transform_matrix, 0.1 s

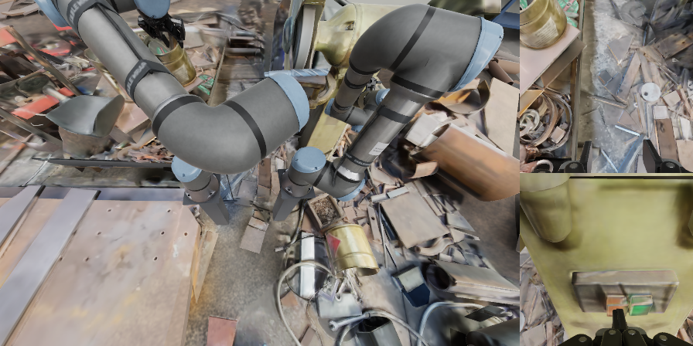R 445 -578 740, 76 -6 -64, -7 -100 0, 0. L 391 256 1041, 47 -7 -88, -12 -99 1, 48. Camera -339 8 1366, 48 -7 -88, -7 -100 4
right matrix: 0.642 -0.073 0.763 0.445 -0.046 -0.997 -0.056 -0.578 0.765 0.001 -0.644 0.740; gripper: 0.000
left matrix: 0.872 -0.121 0.475 0.391 -0.103 -0.993 -0.065 0.256 0.479 0.008 -0.878 1.041; gripper: 0.048

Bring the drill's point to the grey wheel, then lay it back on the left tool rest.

right matrix: 0.642 -0.074 0.763 0.445 -0.047 -0.997 -0.057 -0.577 0.765 0.001 -0.644 0.739
left matrix: 0.794 -0.452 0.406 0.430 -0.400 -0.892 -0.210 0.161 0.457 0.004 -0.889 1.038; gripper: 0.049
